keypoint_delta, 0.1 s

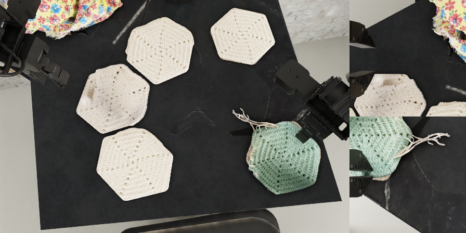R 254 823 198, 0 100 1, 73 -1 68, 9. L -338 754 319, 0 100 0, 96 0 -29, 43. Camera 853, -6 96 28, 100 6 0

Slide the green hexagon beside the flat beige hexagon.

R499501498506500506493500494 L500500500504500499496500501
